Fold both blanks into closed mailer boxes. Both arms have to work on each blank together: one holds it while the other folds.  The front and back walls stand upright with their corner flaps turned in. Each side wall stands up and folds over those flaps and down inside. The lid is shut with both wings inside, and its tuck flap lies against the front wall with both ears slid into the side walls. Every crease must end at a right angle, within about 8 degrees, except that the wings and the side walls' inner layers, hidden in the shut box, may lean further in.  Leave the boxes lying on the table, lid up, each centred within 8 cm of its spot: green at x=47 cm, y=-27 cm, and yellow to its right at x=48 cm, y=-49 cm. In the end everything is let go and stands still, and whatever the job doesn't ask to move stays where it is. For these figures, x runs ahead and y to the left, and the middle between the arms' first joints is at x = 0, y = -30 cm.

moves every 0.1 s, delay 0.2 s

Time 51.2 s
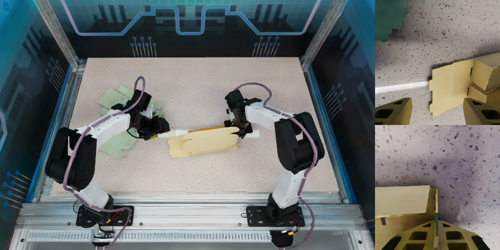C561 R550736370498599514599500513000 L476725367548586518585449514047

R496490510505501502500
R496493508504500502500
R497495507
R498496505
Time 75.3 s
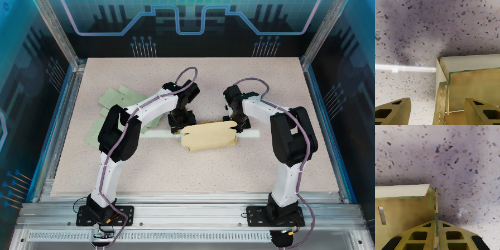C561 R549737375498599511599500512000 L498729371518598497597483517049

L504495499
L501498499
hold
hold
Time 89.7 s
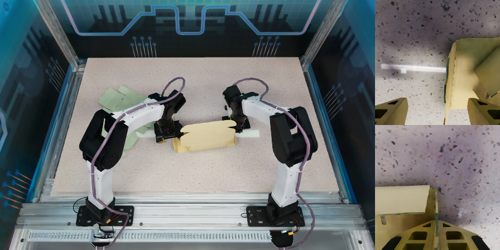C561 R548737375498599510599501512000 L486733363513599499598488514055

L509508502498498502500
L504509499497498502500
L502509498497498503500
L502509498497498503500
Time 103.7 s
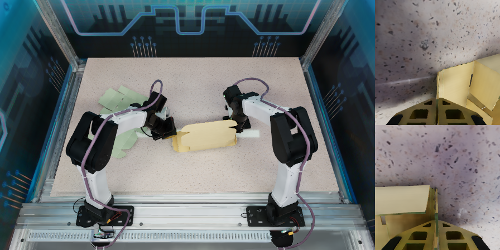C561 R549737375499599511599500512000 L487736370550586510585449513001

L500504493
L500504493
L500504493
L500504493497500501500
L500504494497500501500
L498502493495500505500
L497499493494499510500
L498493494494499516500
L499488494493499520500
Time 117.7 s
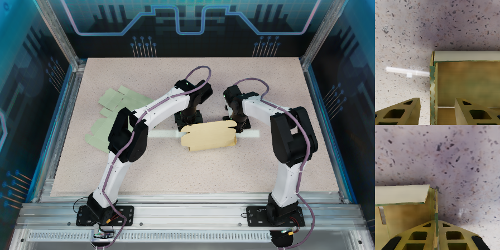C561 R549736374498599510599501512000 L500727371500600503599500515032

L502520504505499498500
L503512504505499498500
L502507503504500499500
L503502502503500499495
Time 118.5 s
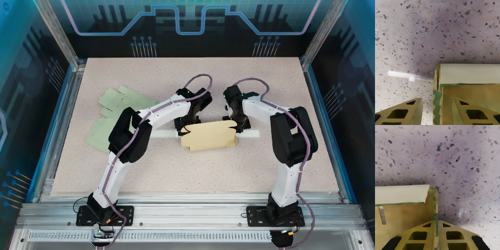C561 R549736374498599510599501512000 L500734371499600506599501515025

L501498501502499499490
L501496501501500499492
L501494501501500499494
L500494501501500499495
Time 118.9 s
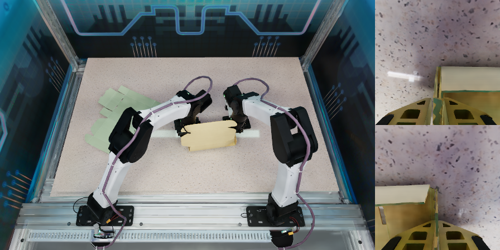C561 R549736374498599510599501512000 L500736371498600507599501516008

L500495501501500499495
L500495500501500499495
L500495501501500499495
L500495501501500499505
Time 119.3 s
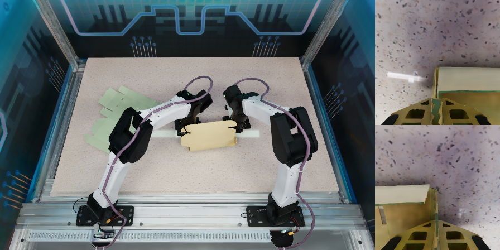C561 R549736375498599510599501512001 L500736371498600507599500516006

L500495501
L500496501
R499500500 L500497501
hold
R498500500499499506500
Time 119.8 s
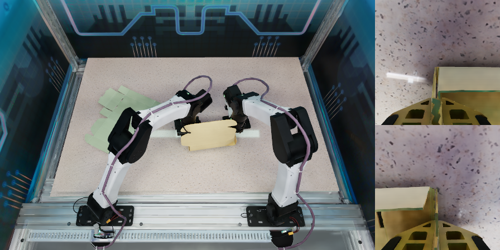C561 R549736375498599511599501512001 L500735371499600508599500516006

R497500500499499510500
R496499499498498517500
R496499498496498523500
R496499497496499528500
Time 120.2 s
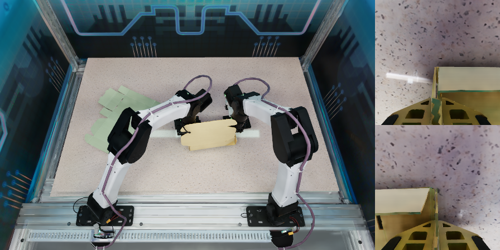C561 R549736375493599510599506513001 L500734371499600508599499516006

R496498496496499530500
R496498495496499531500
R497498495495499532500
R497499495495499530500 L499501498
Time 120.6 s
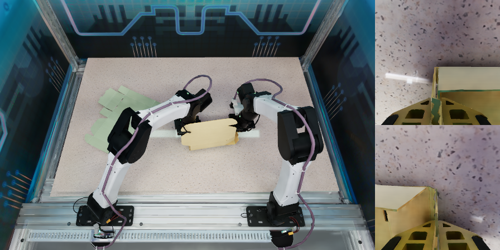C561 R549736376467594506594532512001 L500734371500600509599499516006

R497501495495500528500 L498501498
R498502494496500523500 L498501497
R499502494496501520500 L498501498
R499501494497501513500 L498501498
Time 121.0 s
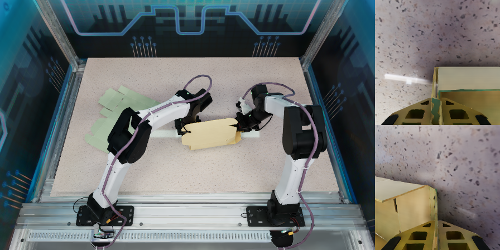C561 R550736376446584502584553511001 L501734371500600509599498516006

R499501494497501508500 L498501498
R498499494498501505514 L498501498
R496498495498502505512 L498501498
R495497495498502504521 L499500498
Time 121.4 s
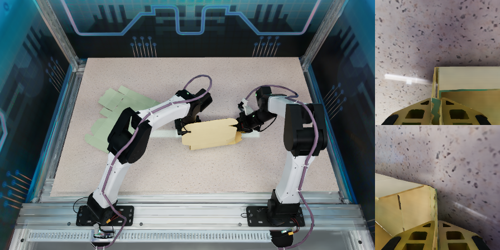C561 R550736376438578501578562510005 L500734371500600509599499516006

R495497494498501501514
R497499493498501500508
R501502492
R510492492499500498500
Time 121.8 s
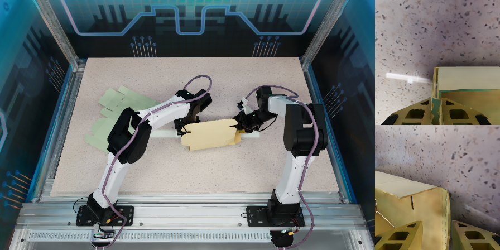C561 R548734376433575501574566508025 L500734371499600508599500516006

R518482490498499498500
R525473493499499498500
R530463497501500498500
R521467498
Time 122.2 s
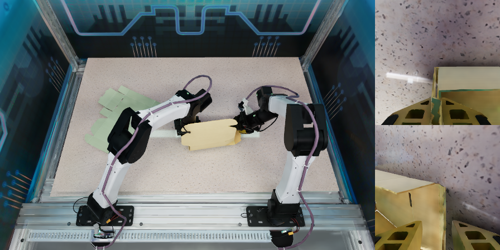C561 R551734375435576499575565506026 L500734371499600508599500516006

R510474494
R502483491
R500487492
R500487494
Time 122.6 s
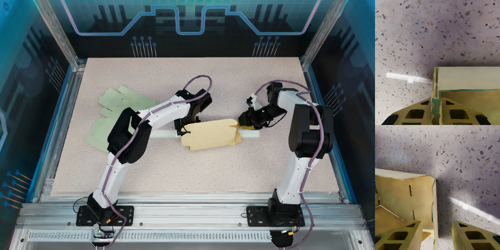C561 R556728376436577501576564506026 L500734371499600508599500516006

R500488496
R500490498
R500495500
hold
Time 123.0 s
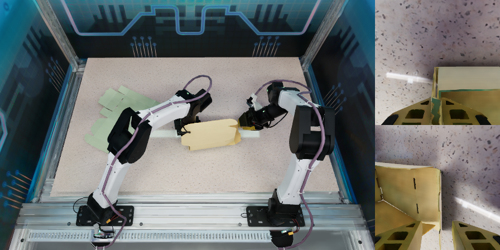C561 R556725375436576501576564508026 L500734371499600508599500516006

hold
hold
R501498479497497507495
R502495456494493513495
R493503448493495513490
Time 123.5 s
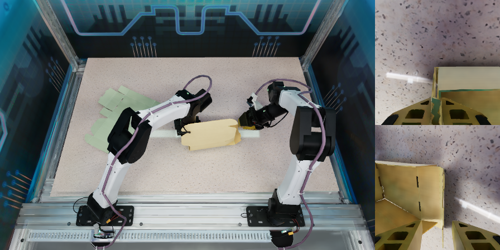C561 R557725374435576501576564509025 L500734371499600508599500516006

R482511446494497510490
R471515462494497507491
R466515479496495504493
R473511498496495503495
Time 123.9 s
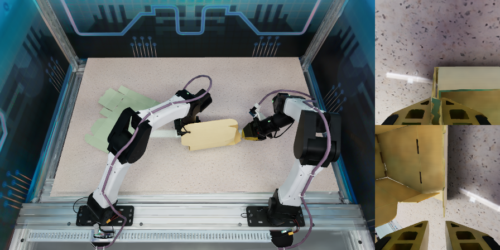C561 R556727358430571492570571507010 L500734371499600508599500516006

R482509504493496502495
R491508508490497502500
R493507509489496501500
R488506506485493501500
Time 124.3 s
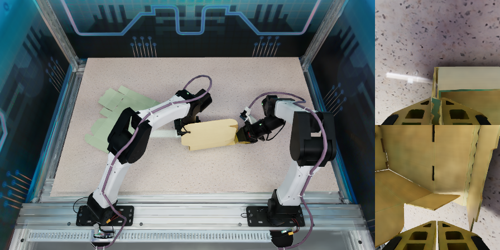C561 R550728361430570488569571512000 L500734371499600508599500516006

R483507504482489500500
R478509501482488499505
R476509496484490499500
R478509488485493498500
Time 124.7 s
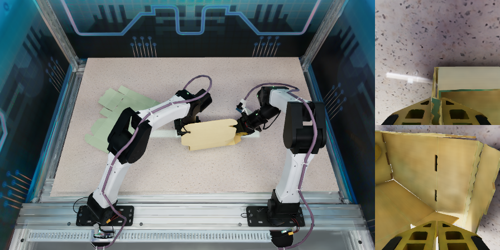C561 R546727369431569478568572512000 L500734371499600508599500516006

R478509486488495498500
R486511487489497498500
R492513488490499498500
R508508498494505495500
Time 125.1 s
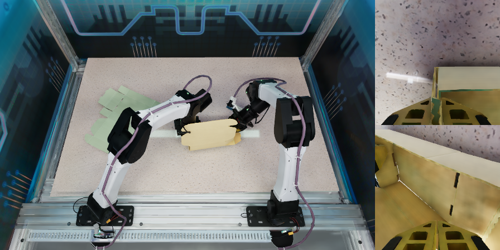C561 R540727369433568470567573514000 L500734371499600508599500516006

R520503505499509493500
R518494525504514493500
R514485545511518493500
R504488557512515496500
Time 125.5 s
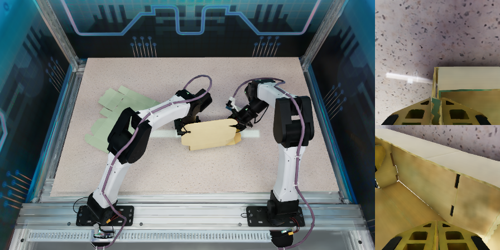C561 R543726371434570473570571511000 L500734371499600508599500516006

R497494564511511498500
R494515545506507499500
R493542522499504499500
R497548494493503498500
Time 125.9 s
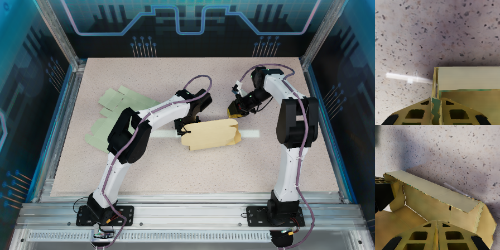C561 R543718389433574494572567515000 L500734371499600508599499516006

R501539483493502498500
R502527478495502499500
R502517479498502499500
R497508480
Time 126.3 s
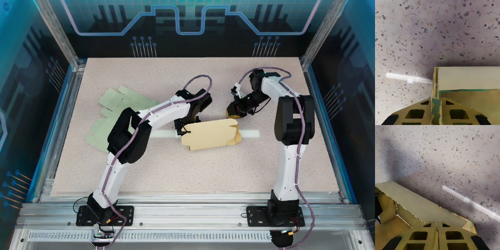C561 R543727386433574490573568511000 L500734371499600508599499516006

R493506481
R488506484
R484506486
R480506489
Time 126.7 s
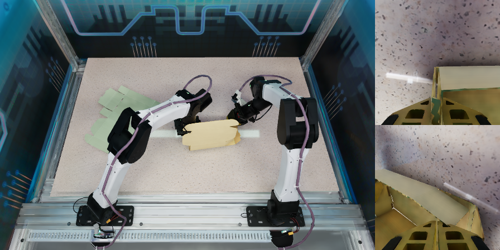C561 R543729379433573490573568509000 L500734371499600508599499516006

R480506491
R487506493499502498500
R493507494
R511500497498501496500
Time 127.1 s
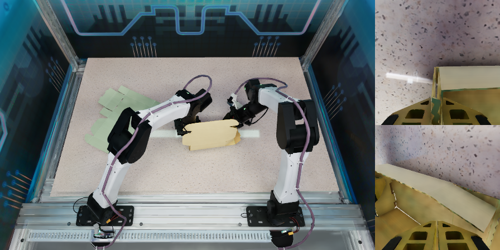C561 R538728376433574489573568510000 L500734371499600508599499516006

R525493498498501493500
R536482500500500488520
R544474505502500483520
R540477505503499485540
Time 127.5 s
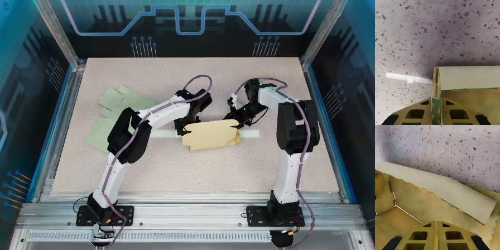C561 R542727376436576489576564508008 L500734371499600508599499516006

R534485502502499488535
R522497496499499492520
R513503494497499495500
R505503495498499497500
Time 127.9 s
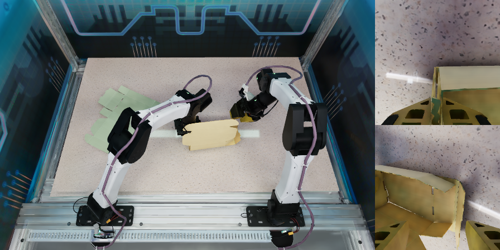C561 R553720380445583494583555510054 L500734371499600508599499516006

R502502498
R502502499
R502502499
R502502499
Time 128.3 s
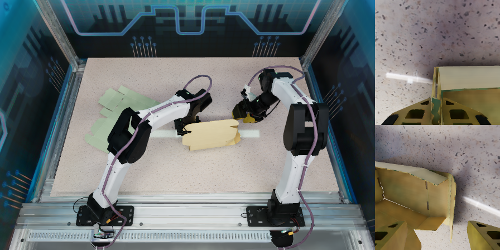C561 R554720379446584493583554510054 L500734371499600508599499516006

hold
hold
hold
hold
